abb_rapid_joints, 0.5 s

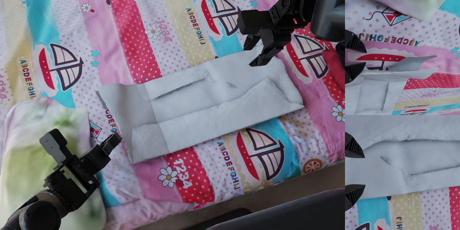R joints -78 -54 104 -80 -25 21 52, 493 -310 136, 3 25 -97, 99 -11 1, 45. L joints -31 59 -77 -102 108 1 12, 409 144 69, 52 -52 -68, 2 -78 62, 15. Camera 160 54 929, 29 -10 -95, -34 -94 0
T_ROB_R: MoveAbsJ [-78.1,-53.9,103.6,-79.8,-25.1,21.2,52.2], vmax, fine, tool0;
T_ROB_R: g_MoveTo 44.9;
T_ROB_L: MoveAbsJ [-30.9,59.4,-76.5,-102.2,107.6,0.8,12.3], vmax, fine, tool0;
T_ROB_L: g_MoveTo 14.8;

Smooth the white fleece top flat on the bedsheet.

T_ROB_R: MoveAbsJ [-76.9,-43.2,103.4,-79.3,-25.6,28.5,48.5], vmax, fine, tool0;
T_ROB_R: g_MoveTo 46.0;
T_ROB_L: MoveAbsJ [-30.8,61.3,-76.2,-104.8,108.0,0.1,13.0], vmax, fine, tool0;
T_ROB_L: g_MoveTo 45.9;
